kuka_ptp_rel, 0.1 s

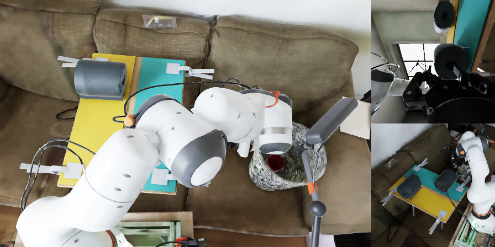R joints -41 52 -24 -90 48 46 104, 338 -255 626, 4 100 1, -2 1 -100, 74. Camera 3 -204 1413, 43 -6 -90, -1 -100 6

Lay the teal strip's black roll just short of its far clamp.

PTP_REL {A1 0.62, A2 -0.82, A3 -0.04, A4 -1.50, A5 0.08, A6 0.77, A7 -0.23}
GRIP(73.8)
